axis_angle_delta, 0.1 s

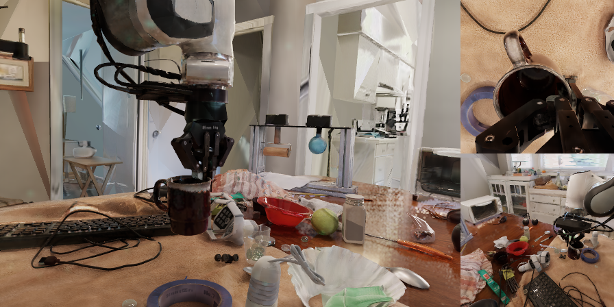R 504 32 144, 1 2 -100, 99 13 1, 6. Camera 173 -394 249, 67 73 -9, 74 -67 4

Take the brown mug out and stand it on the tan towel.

position: 2.6 3.4 -0.4; rotation: -0.63 0.43 -0.65 1.6; gripper: 0.0
